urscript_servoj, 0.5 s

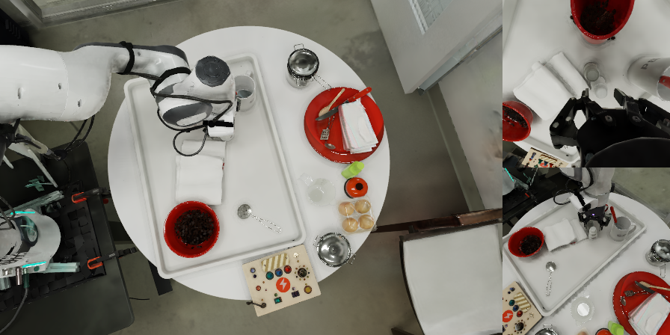R joints 28 38 -18 -105 16 139 62, 630 123 79, -2 -1 -100, 87 50 -2, 59. Camera 595 -213 1032, 7 20 -98, 94 -35 0
servoj([0.4842, 0.6560, -0.3110, -1.8257, 0.2751, 2.4187, 1.0795])
rq_move(78)

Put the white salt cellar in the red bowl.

servoj([0.4631, 0.7055, -0.2862, -1.8221, 0.2958, 2.4858, 1.0628])
rq_move(79)
